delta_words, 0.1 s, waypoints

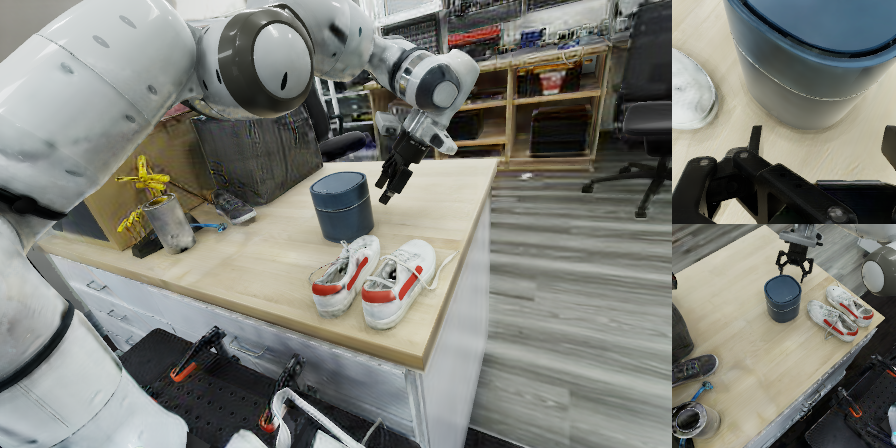R 35 349 764, -65 76 2, 1 -2 100, 87. Camera 431, -10 47 88, 98 21 0

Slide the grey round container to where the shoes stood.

R right 5 down 7 tipnear 1 cw 3 tipleft 2 open 1
